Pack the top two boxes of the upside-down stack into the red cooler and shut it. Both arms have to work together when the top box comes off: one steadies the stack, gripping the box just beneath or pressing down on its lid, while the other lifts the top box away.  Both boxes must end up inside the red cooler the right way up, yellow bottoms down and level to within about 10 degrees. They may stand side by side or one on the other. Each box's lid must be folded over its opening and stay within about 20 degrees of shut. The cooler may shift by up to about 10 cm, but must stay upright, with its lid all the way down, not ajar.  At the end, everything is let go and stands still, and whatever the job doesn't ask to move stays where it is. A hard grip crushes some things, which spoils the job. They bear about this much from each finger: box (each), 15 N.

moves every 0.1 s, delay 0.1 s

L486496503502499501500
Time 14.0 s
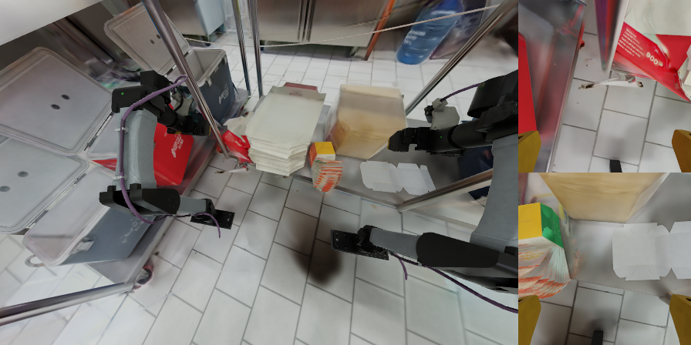C562 R613610323509587548598501480093 L426609358508588546599500483093

L471493506504498503500
L463490508505498504500
L463487513507500504500
L465483519509502504500
L467483521510502504500
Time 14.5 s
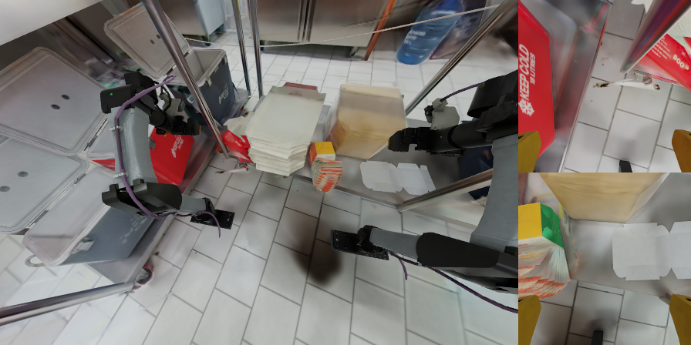C562 R613610323509587548598501480093 L412608359501588548600504491093

L471484528510503505500
L474485535510503505500
L477485538509503504500
L479487543509502504500
L481487545509501504500
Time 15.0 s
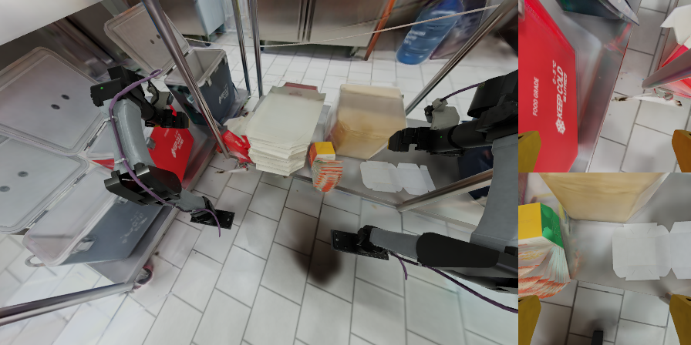C562 R613610323509587548598501480093 L400606370496585553599509492093

L484488544509501503500
L484488545508500504500
L483488546508500504500
L484489545508499504500
L480491544507498504500
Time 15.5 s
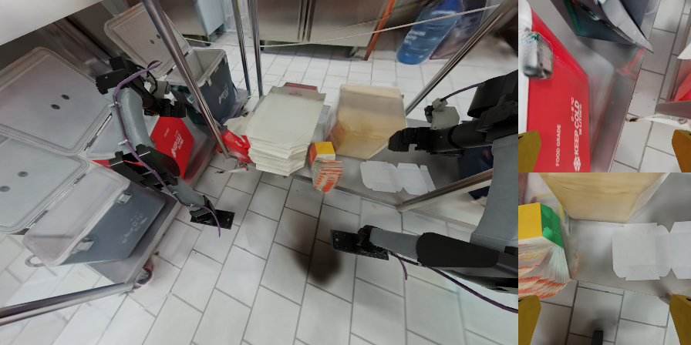C562 R613610323509587548598501480093 L394605387494581558599512493093

L479491541507498504500
L478491539507498504500
L483493527505498504500
L482494517504498503500
L479495509503498503500
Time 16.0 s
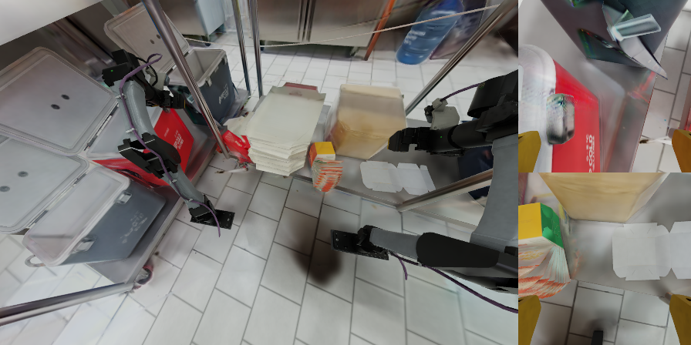C562 R613610323509587548598501480093 L389604400493578562599514494093

L476495506503498503500
L477498505
L482499505
L486499505
L488499504
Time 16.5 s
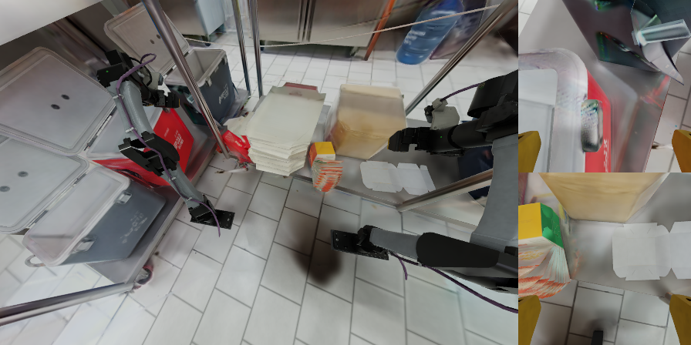C562 R613610323509587548598501480093 L381604401488577563599517498093

L490499503
L490500503
L493500503
L496501502
L499501501500503499500
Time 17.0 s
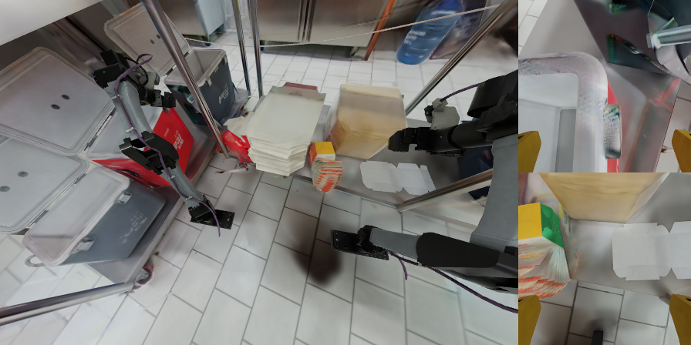C562 R613610323509587548598501480093 L377604402487576563598518499093

L501501501500503499500
hold
hold
hold
hold
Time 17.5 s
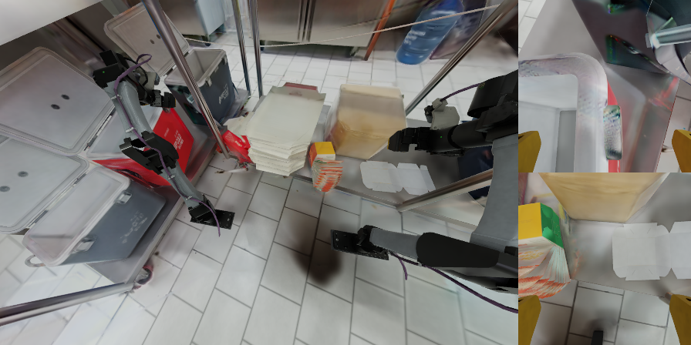C562 R613610323509587548598501480093 L377604402488576564598518497093

hold
hold
hold
hold
L497512506500499496500
L495524512500500492500
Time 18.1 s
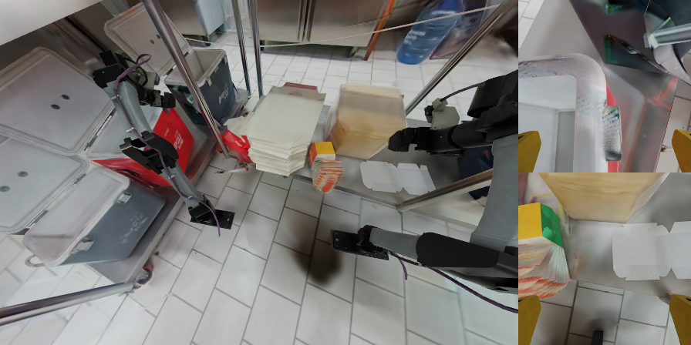C562 R613610323509587548598501480093 L378604402490576564598517496093

L495530516500500492500
L495531520500499493500
L499523520501499496500
L502515519503499498500
L509508514503499499500
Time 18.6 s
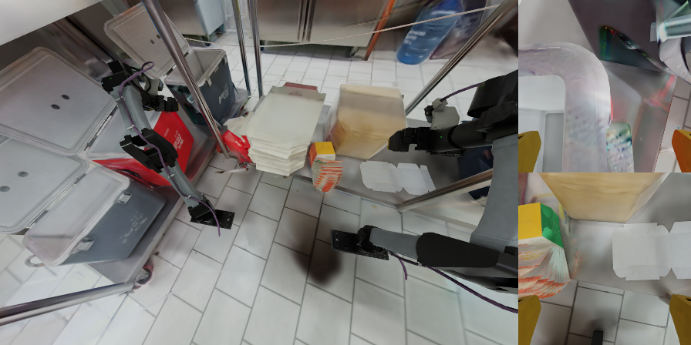C562 R613610323509587548598501480093 L375614406495578562599510495093

L513505510503498499500
L521499507503499500500
L527493504504498501500
L531489500504498501500
L533489497503497501500
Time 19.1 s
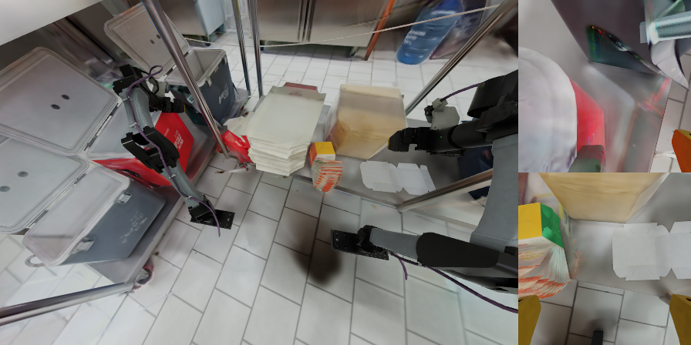C562 R613610323509587548598501480093 L382618408497579561599508494093

L534489496503497501500
L543488494
L552488493502501498500
L557488493502503497500
L557487494503503497500
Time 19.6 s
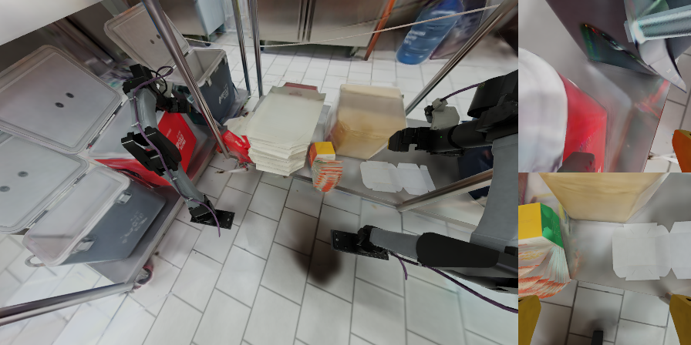C562 R613610323509587548598501480093 L388618408491579561599512499094

L552486495504503497500
L546486496504502497500
L536486497505501497500
L533485497505501497500
L532485497505501497500
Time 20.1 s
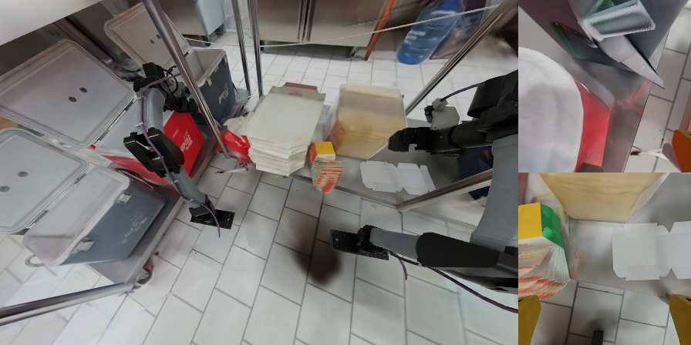C562 R613610323509587548598501480093 L397619407491579560599512498094

L533485496505502497500
L535485496505502497500
L537485496505503497500
L537485496505503497500
L534485496505503497500
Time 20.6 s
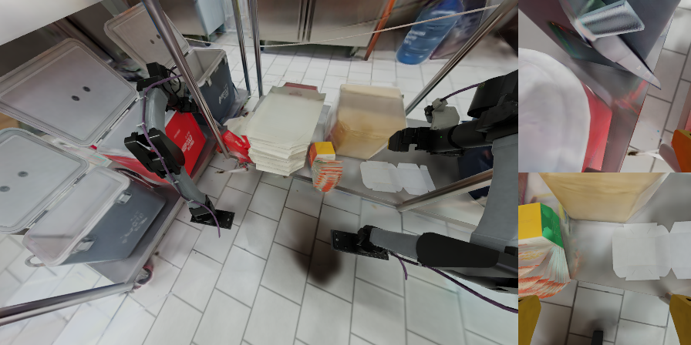C562 R613610323509587548598501480093 L400619407490580560599513499094

L531485496505503496500
L528485497505503496500
L527485497505503496500
L527485497505503496500
L526485497505503496500
L526485497505503496500
L526485497505503496500
L527485497505503496500
R495503504499500500500 L517486498505503496500
R490506508498499501500 L508487499505503496500
R485508512497499501500 L500486498505503496500
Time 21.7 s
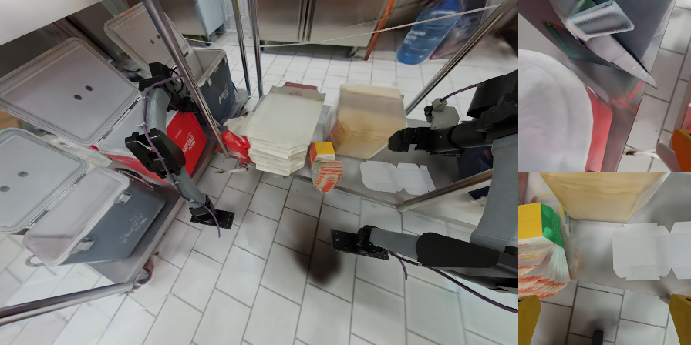C562 R612610324508587548598501481093 L401619407490580560599513499094

R485510514497500501500 L493485498505503497500
R486510515497501501500 L493474491505503498500
R487510514497502501500 L492463484504502500500
R487510514497502501500 L496456478503501500500
R486510514497502500500 L500455474
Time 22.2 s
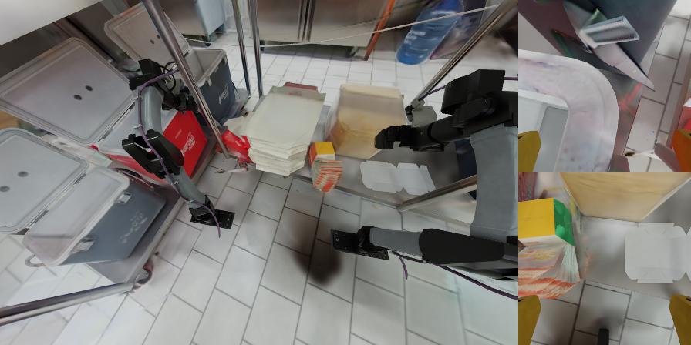C562 R605614329505590544599502485093 L398610405494577564599510497094

R488508513497502500500 L502471463500502500500
R490507512 L502486454498502499500
R492505511498502500500 L503495446498503499500
R495501508 L504491458
R494500508 L505487460502503500500
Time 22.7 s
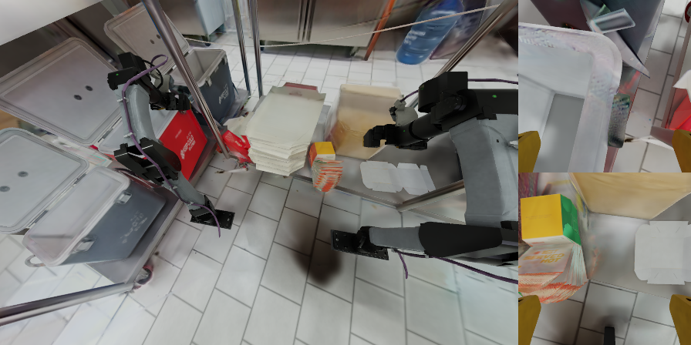C562 R600618333504592539599502485093 L397604391496578563600508496094

R493499509501501499500 L505488459503503500500
R491500511500501499500 L504493451501503500500
R494499509 L505493461501503500500
R494499510 L507491461502504501500
R493498510501501500500 L508494459502504500500
